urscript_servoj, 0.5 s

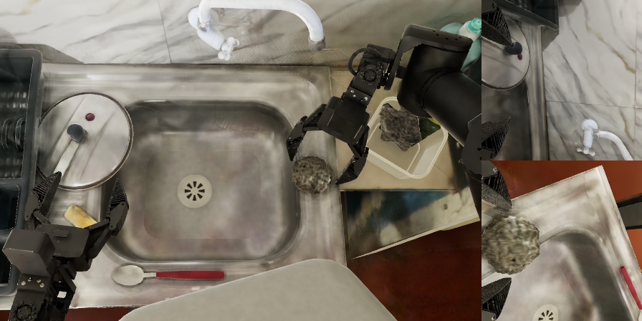R joints -80 -24 124 -38 -38 -58 80, 396 -170 149, -50 29 -82, 50 86 0, 92. L joints 47 8 8 -148 10 25 -4, 369 232 269, 94 -13 -30, -14 -99 0, 92. Camera 150 15 992, 31 -5 -95, -2 -100 4
servoj([-1.3927, -0.4229, 2.1596, -0.6651, -0.6566, -1.0056, 1.3882]) # right
rq_move(0) # right
servoj([0.8212, 0.1436, 0.1309, -2.5891, 0.1738, 0.4325, -0.0717]) # left
rq_move(0) # left

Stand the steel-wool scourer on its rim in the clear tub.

servoj([-1.3903, -0.4258, 2.1595, -0.6683, -0.6446, -1.0101, 1.3673]) # right
rq_move(110) # right
